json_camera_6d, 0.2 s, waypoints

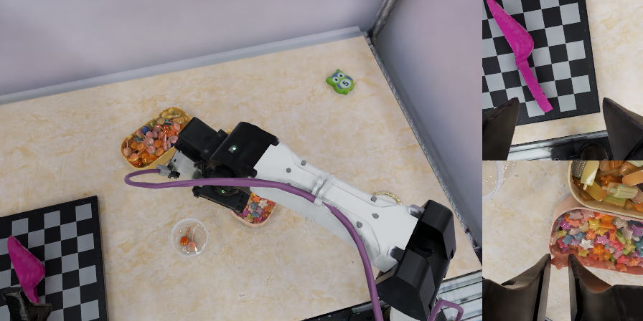R -12 84 641, -19 33 92, 35 -85 38, 17. L -357 237 486, -5 -29 96, 100 -8 3, 85. Camera 740, 1 -37 -93
{"right": {"position": [-0.012, 0.084, 0.641], "rotation": [-0.916, -0.399, -0.046, 0.353, -0.854, 0.381], "gripper": 0.017}, "left": {"position": [-0.357, 0.237, 0.486], "rotation": [-0.064, -0.955, -0.290, 0.997, -0.077, 0.033], "gripper": 0.085}}

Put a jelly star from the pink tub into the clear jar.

{"right": {"position": [-0.090, 0.111, 0.616], "rotation": [-0.883, -0.448, -0.139, 0.376, -0.853, 0.361], "gripper": 0.004}, "left": {"position": [-0.357, 0.237, 0.486], "rotation": [-0.064, -0.955, -0.290, 0.997, -0.077, 0.032], "gripper": 0.086}}
